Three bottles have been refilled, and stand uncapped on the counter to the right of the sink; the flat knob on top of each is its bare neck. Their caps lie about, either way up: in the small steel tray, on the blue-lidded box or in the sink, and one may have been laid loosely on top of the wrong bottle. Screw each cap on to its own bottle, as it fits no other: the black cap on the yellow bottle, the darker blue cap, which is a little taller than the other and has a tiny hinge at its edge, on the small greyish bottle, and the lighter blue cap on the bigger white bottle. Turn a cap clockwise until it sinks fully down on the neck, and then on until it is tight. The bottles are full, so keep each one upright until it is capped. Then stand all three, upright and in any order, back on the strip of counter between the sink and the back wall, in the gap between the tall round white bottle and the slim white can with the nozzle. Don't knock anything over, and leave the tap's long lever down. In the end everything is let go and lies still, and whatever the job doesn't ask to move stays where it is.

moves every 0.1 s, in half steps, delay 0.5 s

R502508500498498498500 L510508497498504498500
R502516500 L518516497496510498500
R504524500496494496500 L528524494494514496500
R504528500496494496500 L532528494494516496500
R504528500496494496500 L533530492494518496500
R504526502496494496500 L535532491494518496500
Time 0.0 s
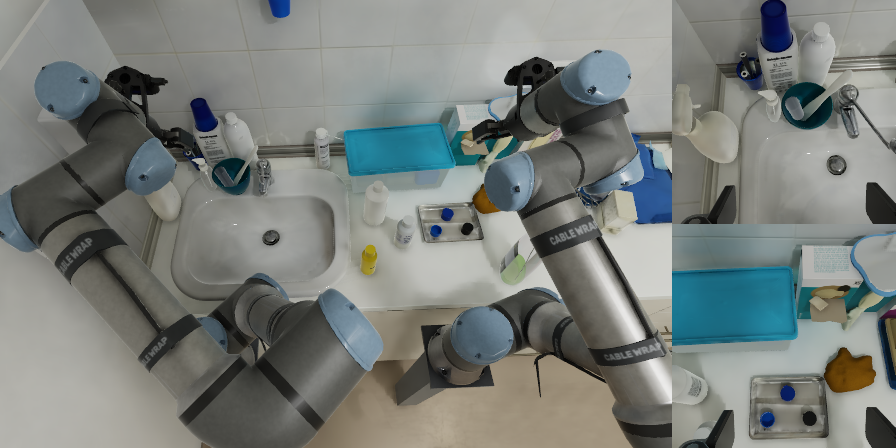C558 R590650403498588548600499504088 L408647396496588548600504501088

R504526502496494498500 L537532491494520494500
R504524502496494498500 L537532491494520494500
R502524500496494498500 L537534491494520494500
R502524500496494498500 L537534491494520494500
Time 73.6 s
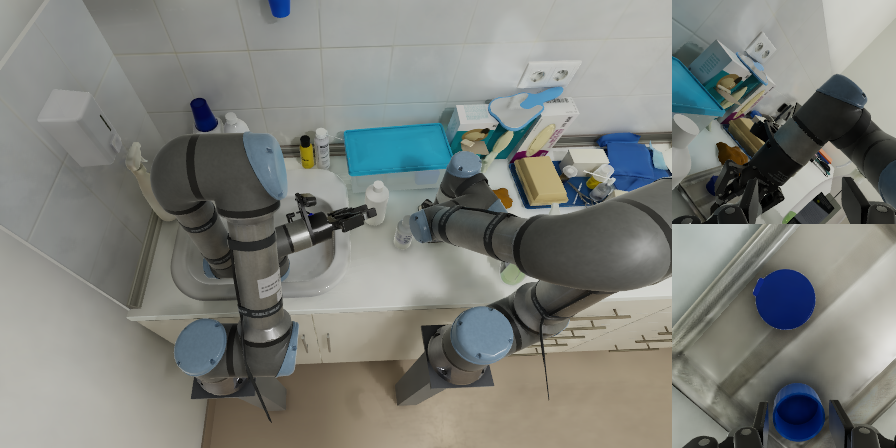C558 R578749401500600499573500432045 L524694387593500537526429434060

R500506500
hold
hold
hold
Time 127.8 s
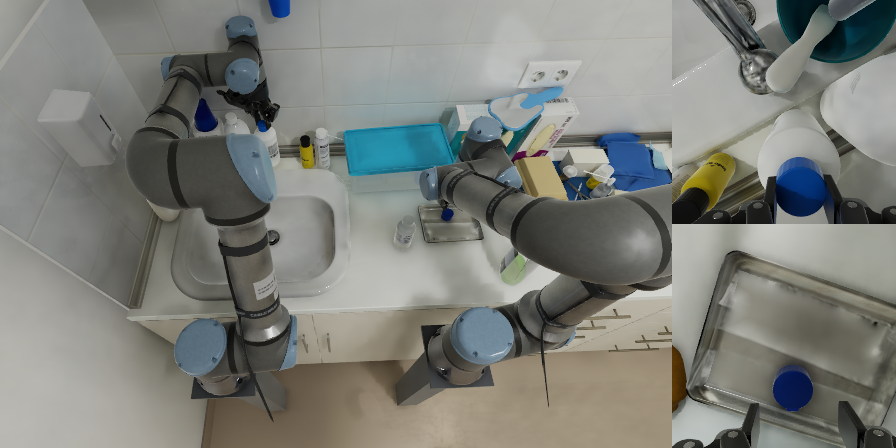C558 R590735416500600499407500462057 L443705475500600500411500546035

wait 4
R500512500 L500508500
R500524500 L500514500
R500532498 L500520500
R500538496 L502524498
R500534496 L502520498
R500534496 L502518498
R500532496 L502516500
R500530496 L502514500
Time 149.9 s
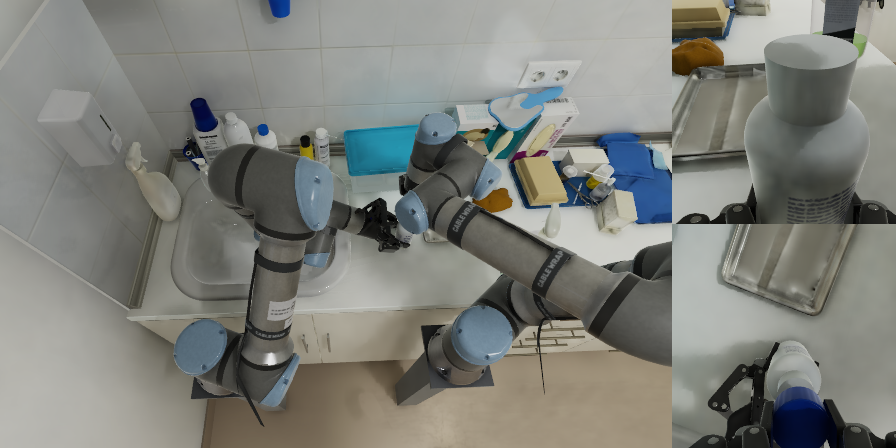C558 R551711393500600500541500409037 L556745392587549495495500400053

R500520500
R500518500
R500516500
R500516500
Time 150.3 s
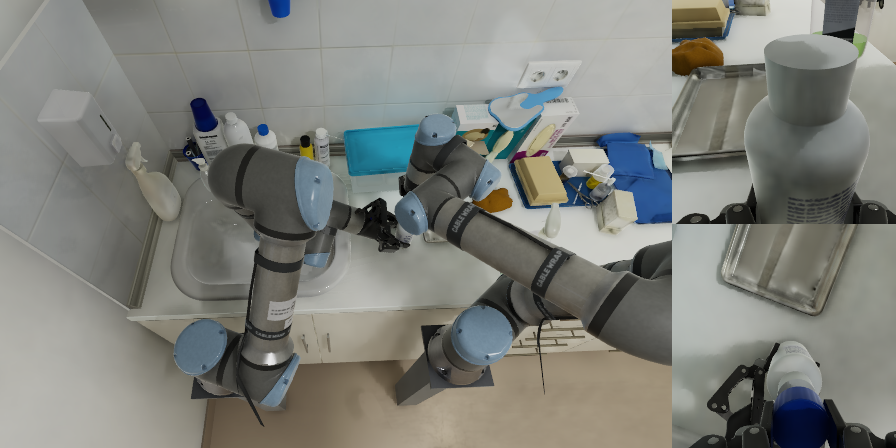C558 R551712393500600500541500409037 L556745392587549495495500400053

R500514500
R500514498
R500512498
R500512498
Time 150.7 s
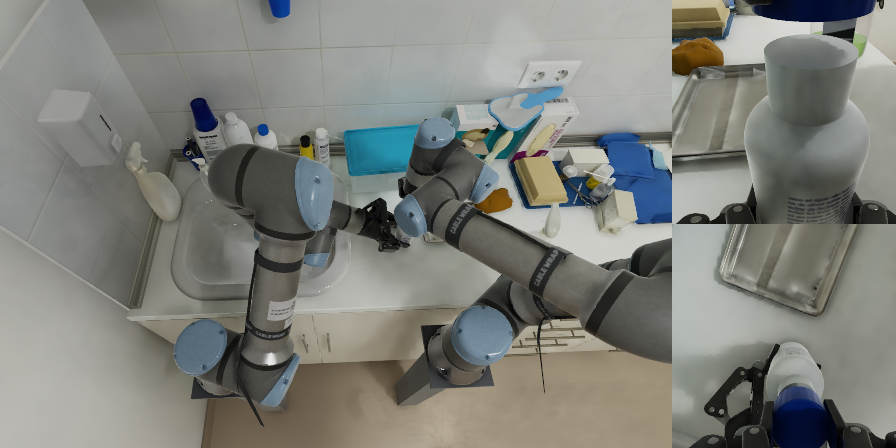C558 R551714393500600500541500409037 L556745392587549495495500400053

R500510500
R500510500
R500510500
R500510500
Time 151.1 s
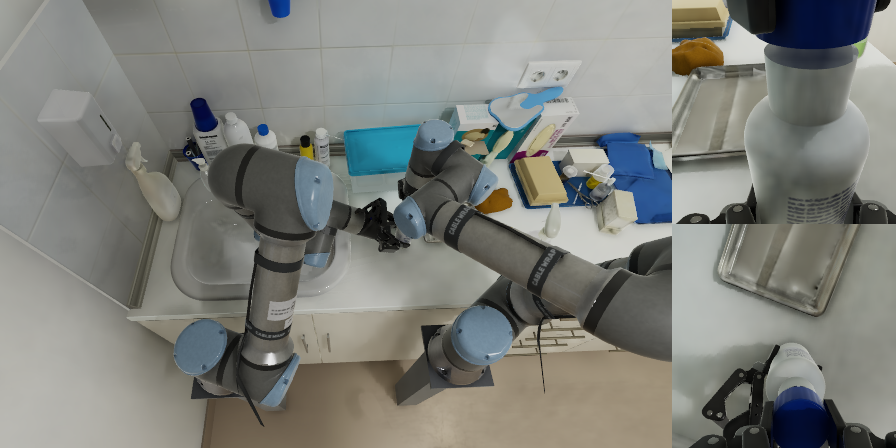C558 R551716393500600500541500409037 L556745392587549495495500400053

R500510500
R500510500
R500508500
R500508500
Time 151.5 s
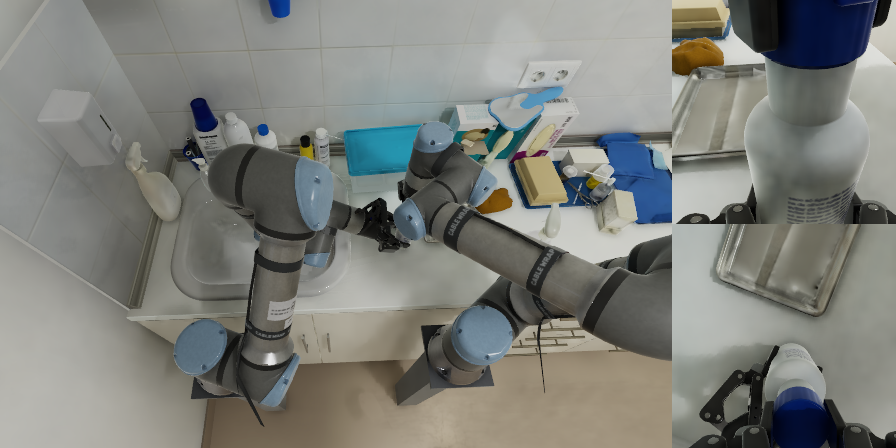C558 R551717393500600500541500409037 L556745392587549495495500400053

R500508500
R500508500
R500508500
R500506500
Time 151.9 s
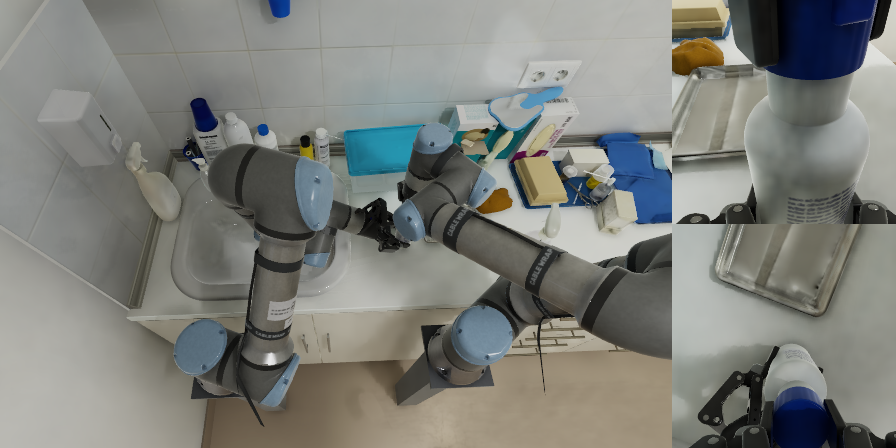C558 R551718393500600500541500409037 L556745392587549495495500400053

R500504500
hold
hold
hold
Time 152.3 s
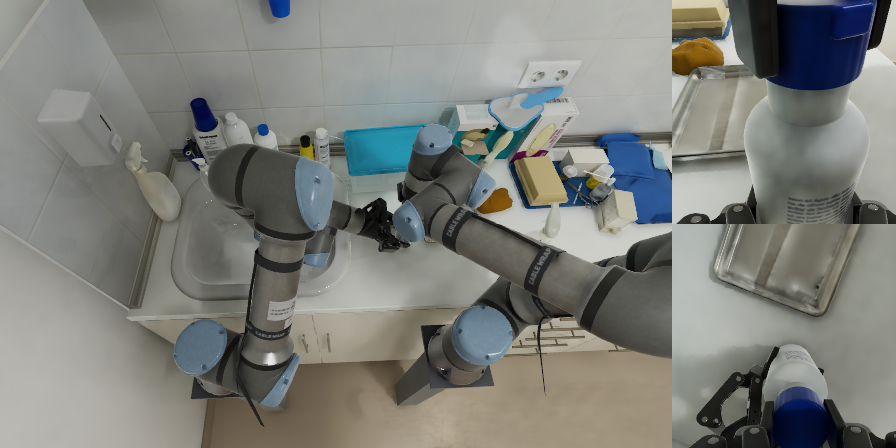C558 R551719393500600500541500409037 L556745392587549495495500400053

hold
R500502500
hold
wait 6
R500504500
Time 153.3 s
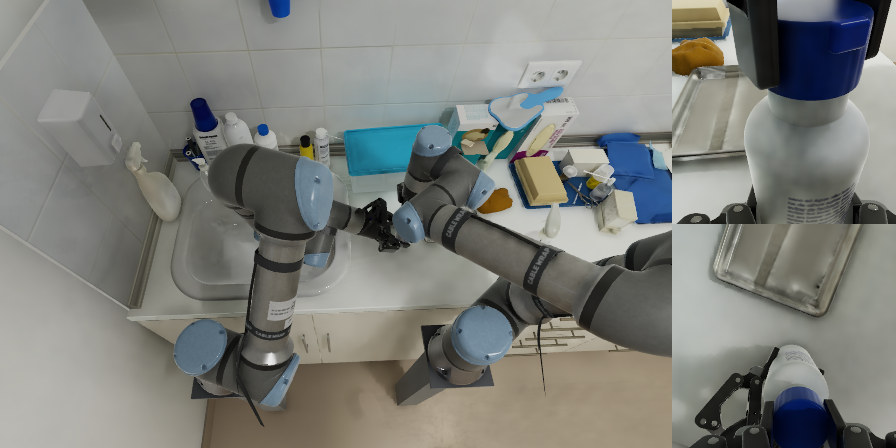C558 R551720393500600500541500409037 L556745392587549495495500400053

R500504500
R500506500
R500504500
R500504500
R500504500500504500490
R500504500500508500490
R500502500500512500490
R500502500500518500490
R500502500500524500490
R500502500500532500490
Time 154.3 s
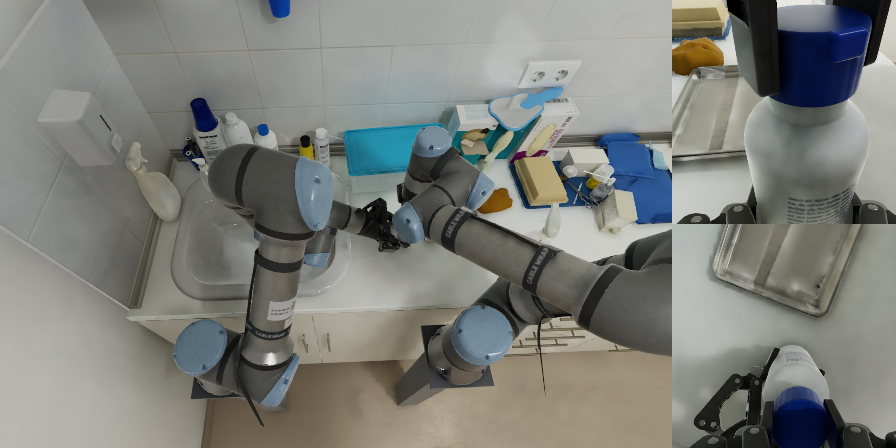C558 R551720393500600500541500409037 L556745392587549495495500400053

R500502500500538500490
R500502500500544498490
R500502500500546498490
R500502500500548498490
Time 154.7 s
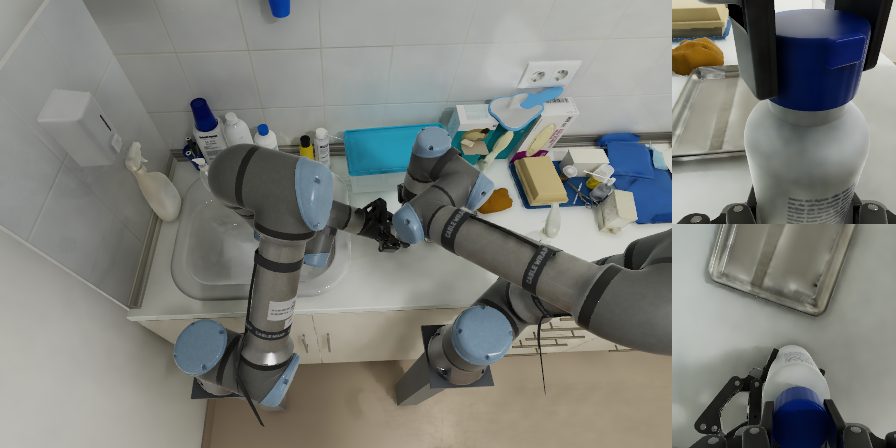C558 R551720393500600500536500407037 L556745392587549495495500400053

R500500500500548500490
R502500500500550500490
R502498500500550500490
R502498500500550500490
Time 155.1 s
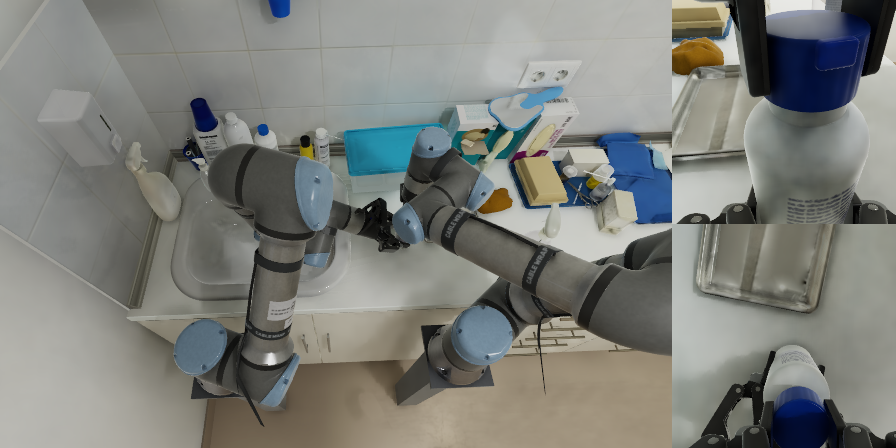C558 R551721393500600500520500402037 L556745392587549495495500400053

R502498500500550500490
R500500500500550500490
R500500500500550500490
R500500500500550500490
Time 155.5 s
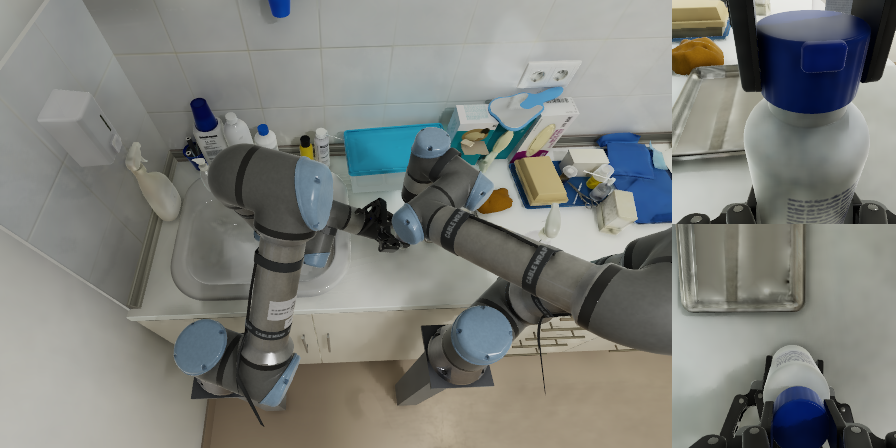C558 R551721393500600500500500400037 L556745392587549495495500400053

R500500500500550500490
R500500500500550500490
R500500500500550500490
R500502500500550500490
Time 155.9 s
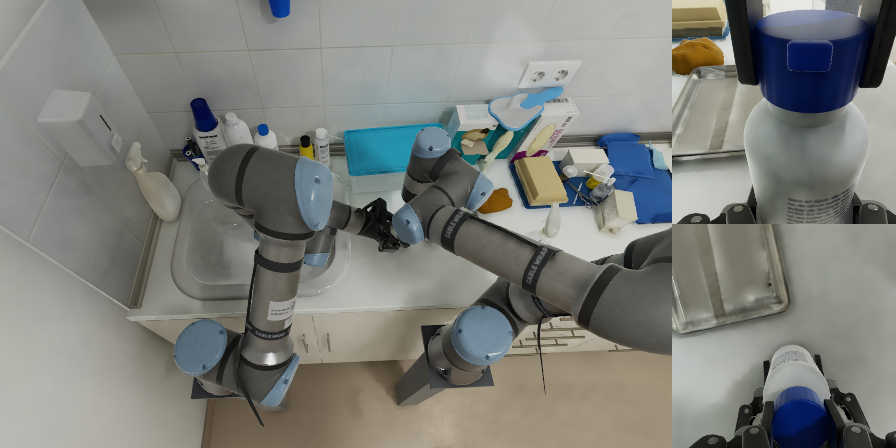C558 R551721393500600500479500402037 L556745392587549495495500400053

R500502500500550500490
R500502500500550500490
R500502500500550500490
R500502500500550500490
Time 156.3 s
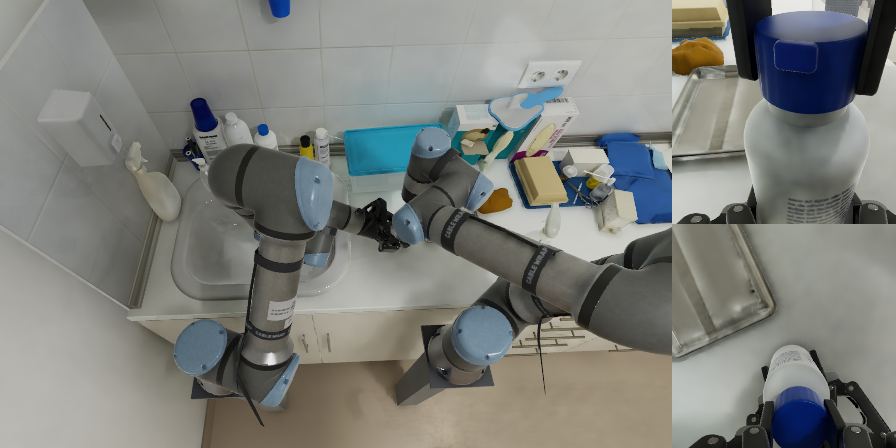C558 R551721393500600500459500409037 L556745392587549495495500400053

R500502500500550500490
R500502500500550500490
R500502500500550500490
R502502500500548500490
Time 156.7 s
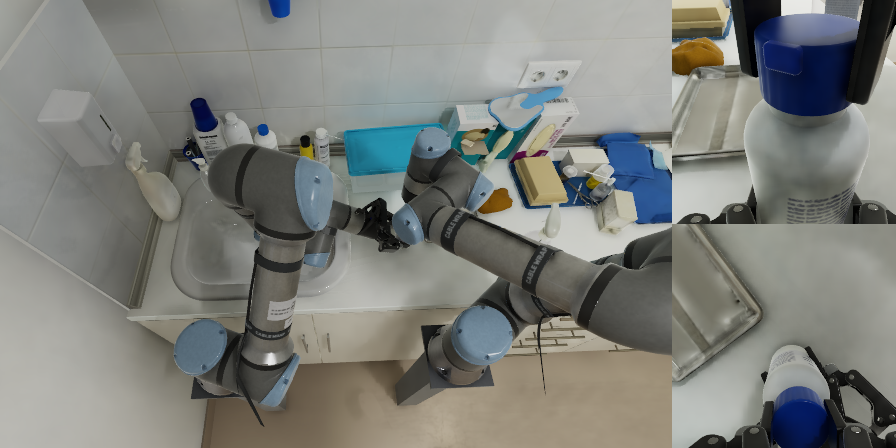C558 R551721393500600500441500419037 L556745392587549495495500400053

R502502500500548500490
R500502500500548500490
R500500500500500500490
R500500500500500500490
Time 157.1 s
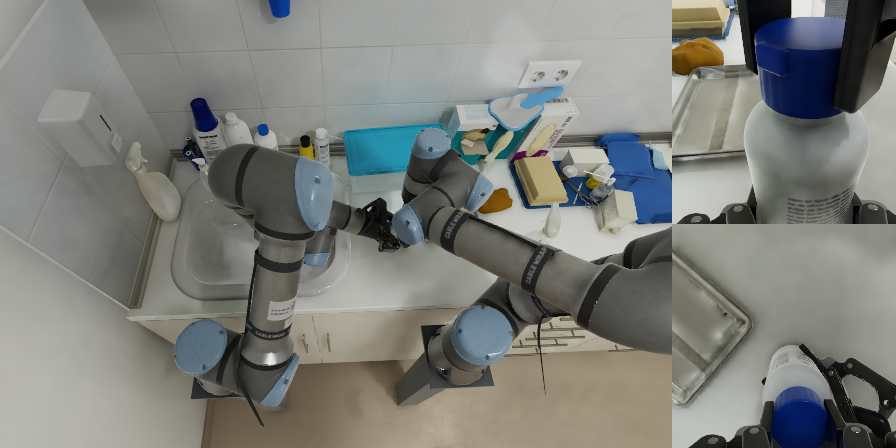C558 R551721393500600500425500433037 L556745392587549495495500400053

R500500500500492500490
hold
R500498500500502500490
R500498500500506498490
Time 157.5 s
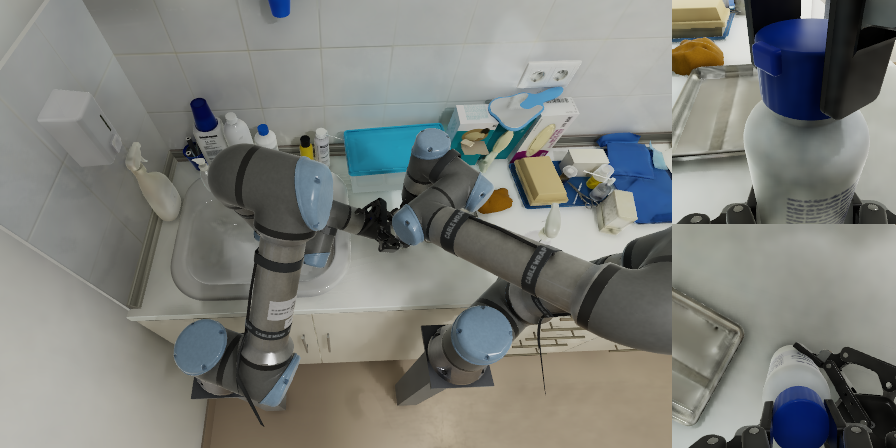C558 R551721393500600500414500449037 L556745392587549495495500400053

R500498500500510498490
R500496500500512498490
R500496500500512500490
R500496500500512500490
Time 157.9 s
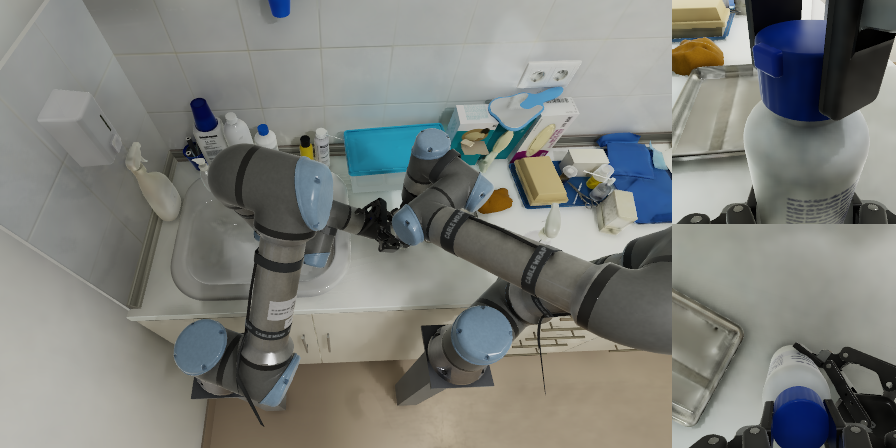C558 R551721393500600500416500446037 L556745392587549495495500400053

R498496500500514500490
R498496500500516500490
R498496502500514500490
R498496502500510500490
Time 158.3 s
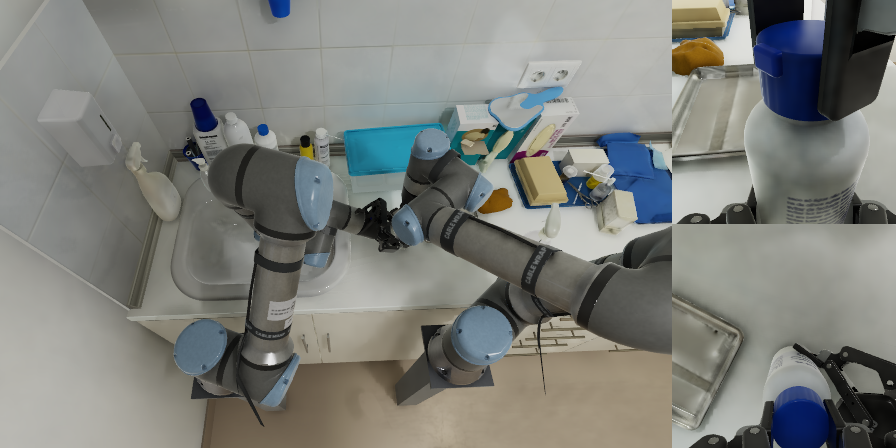C558 R551721393500600500414500449037 L556745392587549495495500400053

R498496502
R498496502
R498496502
R498496502
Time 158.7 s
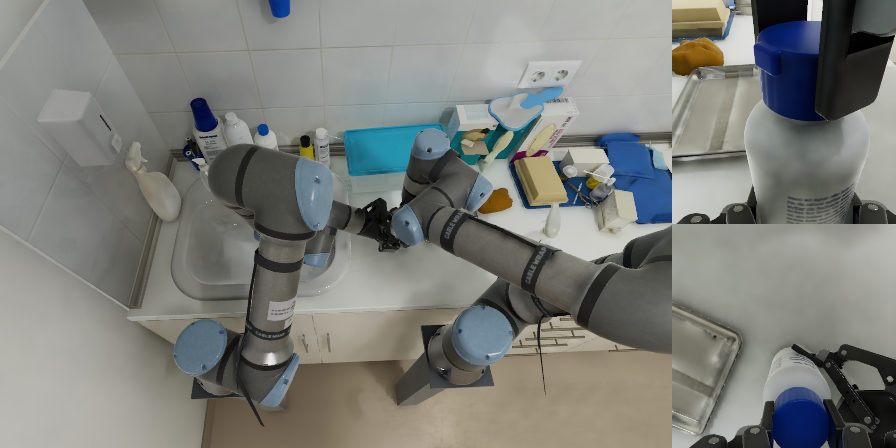C558 R551721392500600500411500455037 L556745392587549495495500400053

R498496502
R498496502
R498496502 L498502500500500500525
L498504500498500500525
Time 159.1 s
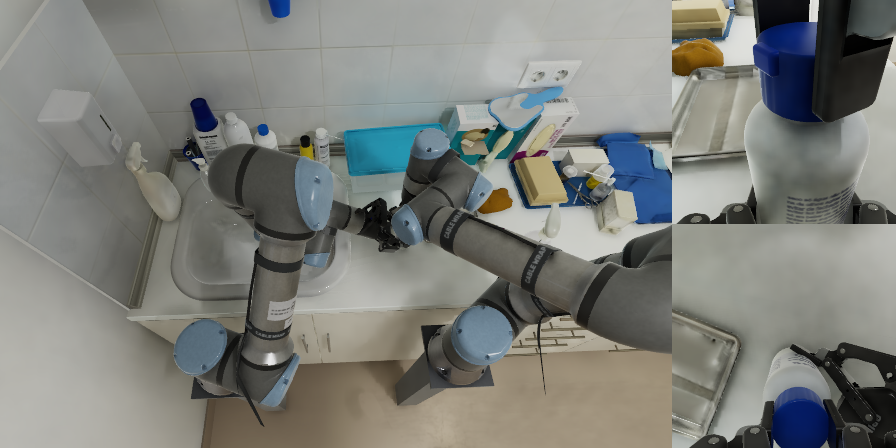C558 R551721392501600500410500457037 L556745392587548495495500400053

L498504500498500500525
L498504500498500500525
L498504500498500502524
R504506496 L500500500500500500508
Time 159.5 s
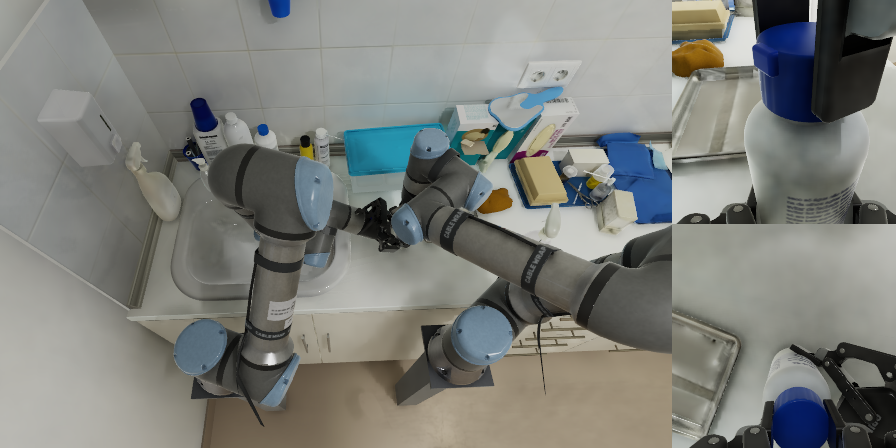C558 R551721392501600500410500457037 L556744392587548496495501400053

R504506496
R504506496
R504506496
R502504498
